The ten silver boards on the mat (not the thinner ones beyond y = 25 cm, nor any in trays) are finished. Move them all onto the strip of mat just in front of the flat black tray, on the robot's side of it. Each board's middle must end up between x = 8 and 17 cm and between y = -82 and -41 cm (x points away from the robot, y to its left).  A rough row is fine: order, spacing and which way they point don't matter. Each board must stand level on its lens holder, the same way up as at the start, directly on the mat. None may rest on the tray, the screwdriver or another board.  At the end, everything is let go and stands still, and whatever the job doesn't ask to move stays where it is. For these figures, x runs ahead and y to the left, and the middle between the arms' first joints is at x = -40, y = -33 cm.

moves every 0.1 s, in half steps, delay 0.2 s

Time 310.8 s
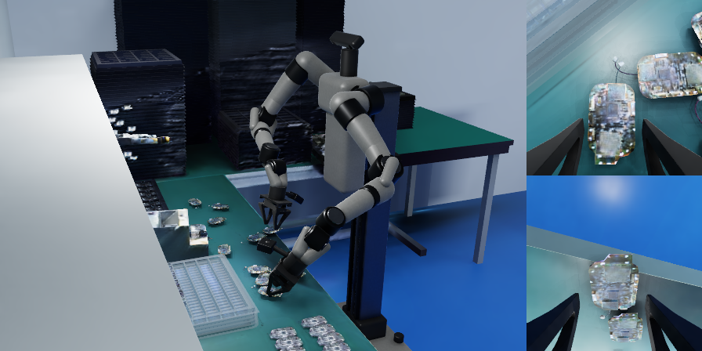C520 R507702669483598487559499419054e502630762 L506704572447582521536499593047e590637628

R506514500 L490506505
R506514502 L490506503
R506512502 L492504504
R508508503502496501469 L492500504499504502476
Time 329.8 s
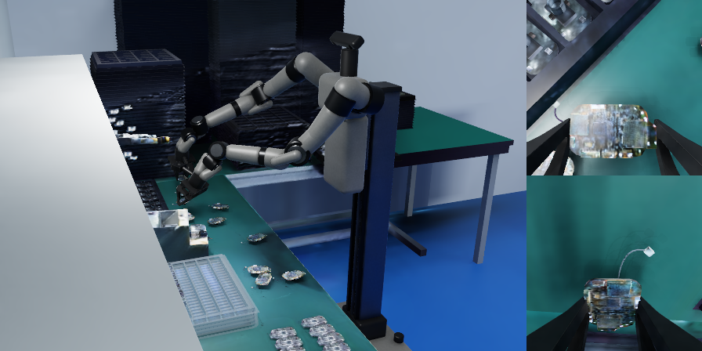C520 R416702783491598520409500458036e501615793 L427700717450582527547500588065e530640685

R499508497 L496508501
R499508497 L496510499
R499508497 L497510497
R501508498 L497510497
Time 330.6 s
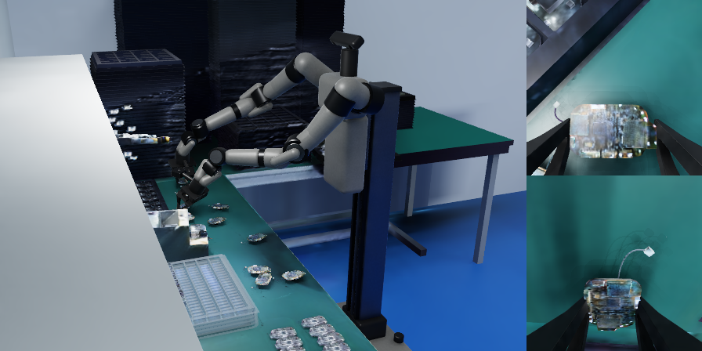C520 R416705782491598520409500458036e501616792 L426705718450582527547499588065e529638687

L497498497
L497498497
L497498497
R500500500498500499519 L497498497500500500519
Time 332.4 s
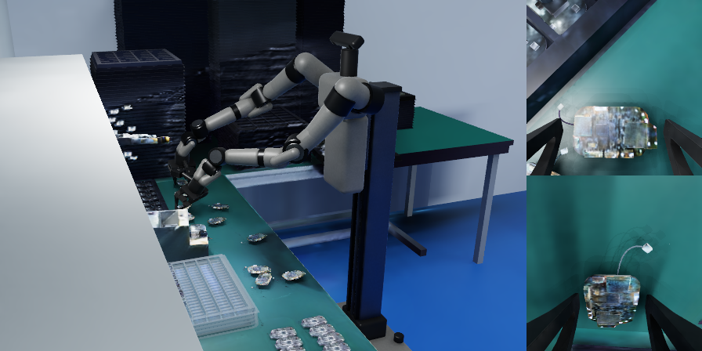C520 R416705782491598519410500457054e501617792 L426704718449582526546500589082e529639687

R503466503 L535462464499506496472
R503458499 L542476449498510493472
R501456496 L544484437496508492483
R510464491499496497500 L542490437495512492500
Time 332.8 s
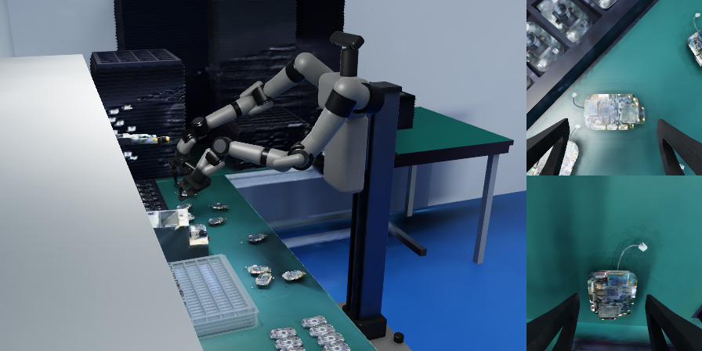C520 R417702780491598518410499457054e502614794 L430694715450582528548500587062e533643681

R517472483497492497500 L542494439495518490500
R521478478495492496500 L540498432493520489500
R522482474494488493500 L539500429491520488500
R522484474494486493500 L540498432491522488500
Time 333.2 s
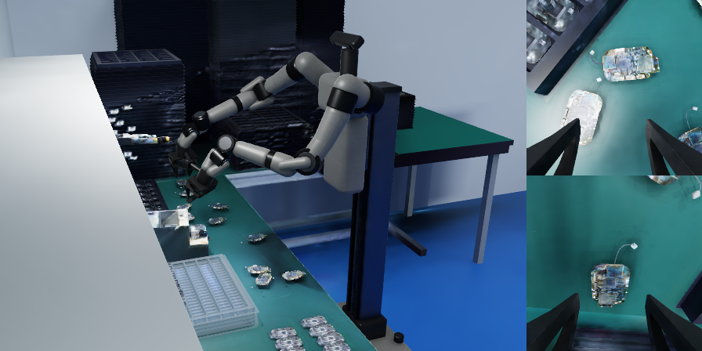C520 R419696776490598515411498454054e503611797 L438692703457586529557500582053e538642667

R522488474492484493500 L537496435491522490500
R524492470493482491500 L535494432491522490500
R524492470493482491500 L539496433491524490500
R524492468492482493500 L537494433491522490500
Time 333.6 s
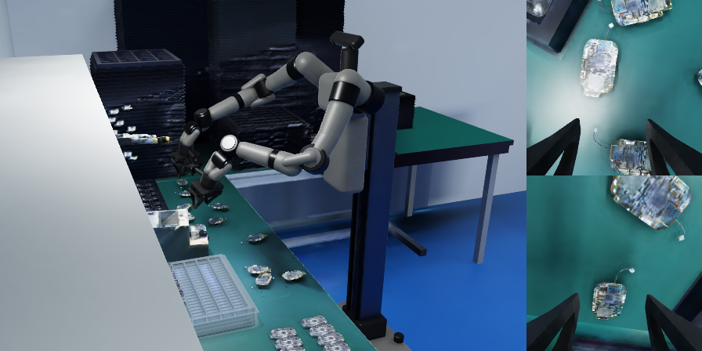C520 R423694770493599508416499445054e504609799 L446692690469590529568500573053e540636653

R524492470492482493500 L537494433491522490500
R524494470493484491500 L539494435490522492500
R522494468493484491500 L539494435490522492500
R522492468493482491500 L539496433488522491500
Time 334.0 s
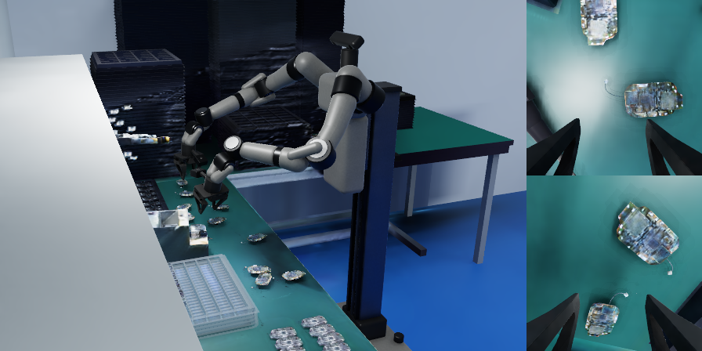C520 R427693763497600501424499436054e504608800 L453691677479594527579500561053e544627642

R524492464493480491500 L538496431488522493500
R524492464493482491500 L536494430488522493500
R521492465493482491500 L537494428486522493500
R521490467495482490500 L537494428485522495500
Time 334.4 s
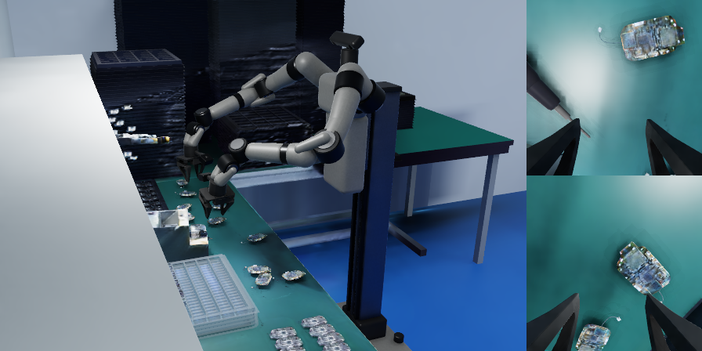C520 R432693757504600496432499427054e504609799 L461691665487596523588500548053e549619635

R519490466495484490500 L538494431487522495500
R518490468495484492500e495514490 L541494430487522495500
R519490466493482491500e494516487 L541496430485522495500
R522496468493482489500 L538494431485522495500
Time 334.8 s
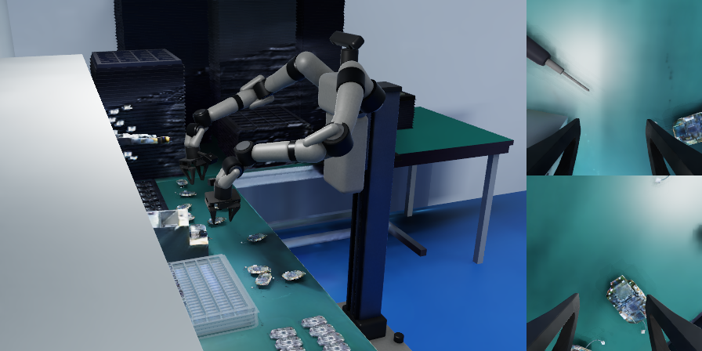C520 R436692750511599492441500419054e503610797 L468690652494598516594500534053e554612629

R529502466494482487500 L538494431487522495500
R526500469496482488500 L539494429486522497500
R524498470498482489500 L541496428484522496500
R521494467498484489500 L542496430484522496500
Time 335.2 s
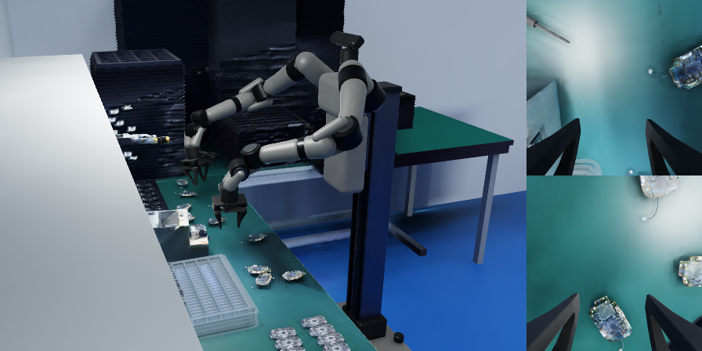C520 R441691743518598489452499413054e501612794 L475689639498600508598501519053e560607625

R521492465495482490500 L540494432485522499500
R517488466495482490500e483488466 L538494431485522499500
R518490468495482490500e482484462 L538496431485522499500
R517488466497482490500 L537496433485522501500
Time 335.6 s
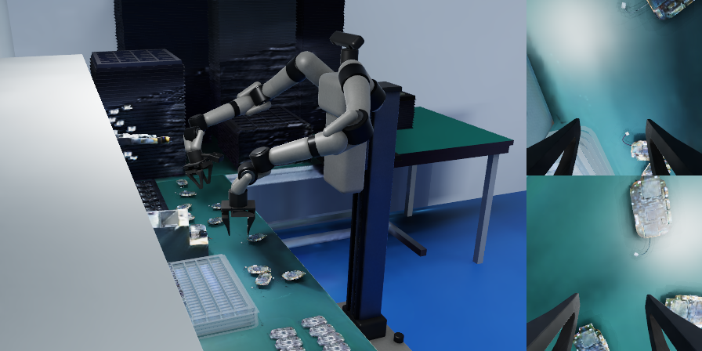C520 R446691736528595488462500408054e499615789 L483689626500600499600500503053e566602622

R519490464497482490500 L537496428485520501500
R523496466499484491500 L539496427485520501500
R522498468499486491500e487484461 L539494427487518502500e535486491
R522496470499488491500e487476461 L539494429489518502500e535488491
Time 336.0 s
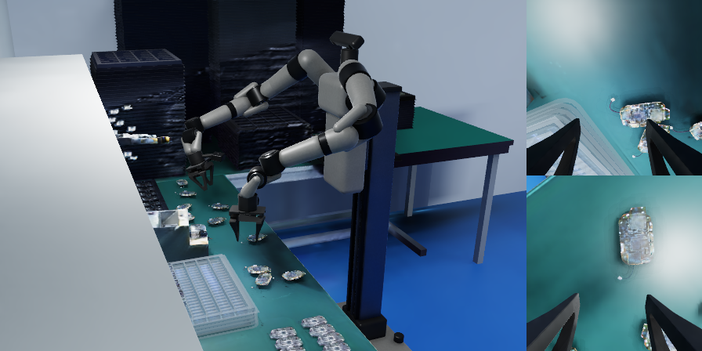C520 R450690729536593489473499404054e496614782 L490688614498599489599500487053e572597621

R515496471499492497500 L539502433491512501500
R509496476 L535504445494508500500
R510504484 L530504452496506501500
R509508493503498499500e495484483 L522500457496504501500
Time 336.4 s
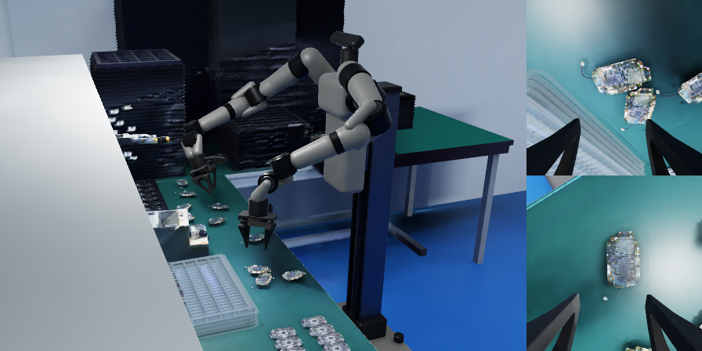C520 R454690723541591491479499402054e495612777 L497688601495598483597500476053e578595619

R507506494e494480481 L516500468496504501500
R502500494 L509508480
R498496495 L508512484
R500502500 L505514485
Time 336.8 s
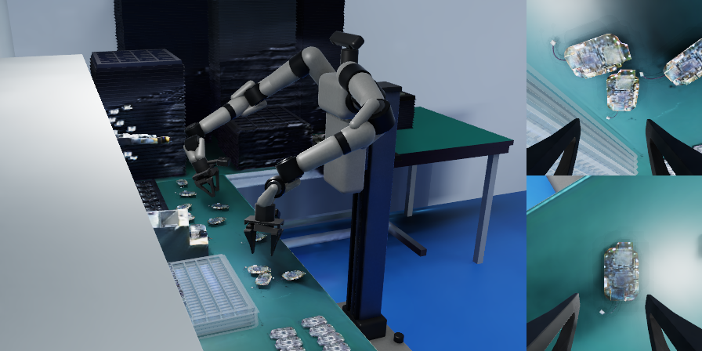C520 R457693722542590492480501402054e494611775 L500688594494598480596500473053e579594619

R502506501 L503512491
R502506501e498488489 L499510496
R503504499e497486486 L499510496
L499506496
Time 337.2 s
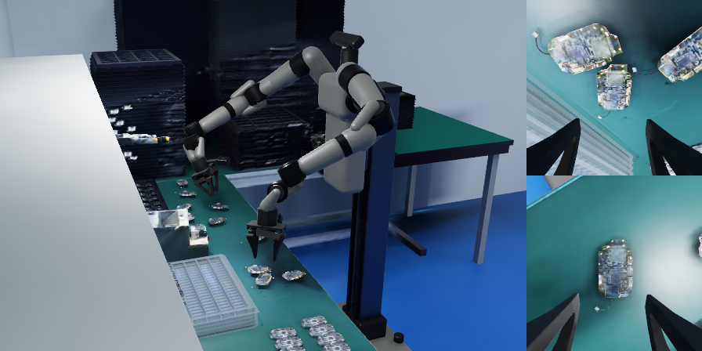C520 R456693721541591492480500402054e494610774 L502691591495598480596500473053e579595619

R495492496 L499506497
R498496499 L498508499
R500500500 L498510499
L497506501
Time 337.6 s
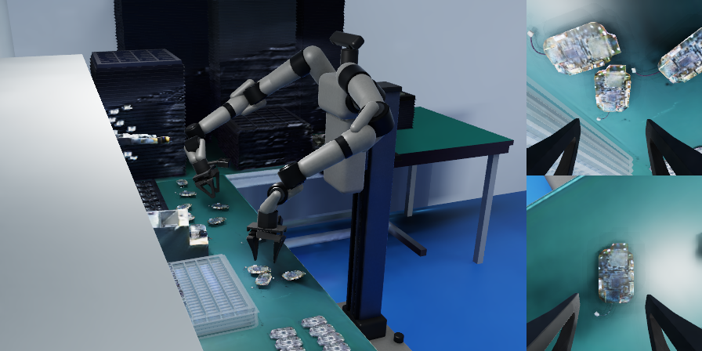C520 R457694721542591492480501402054e494609773 L502692591495598480596500473053e579596619

hold
hold
hold
hold
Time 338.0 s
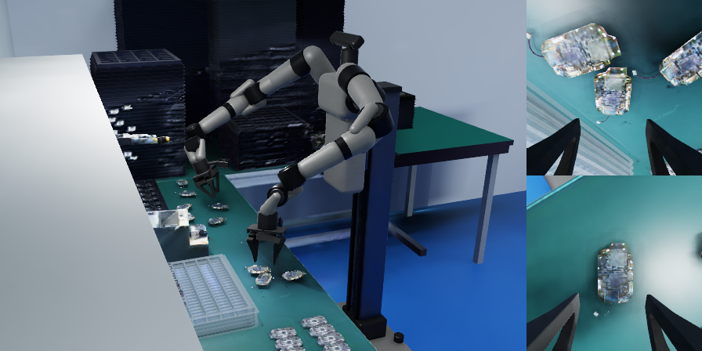C520 R457694721542591492480500402054e494609773 L502693591495598480596500473053e578597619

R505514498 L499516497
R512530496 L498534495500502500500
R517538495 L501544498
R520542499 L501542503503504499500
R516536502 L497530501
R513526500 L497522497
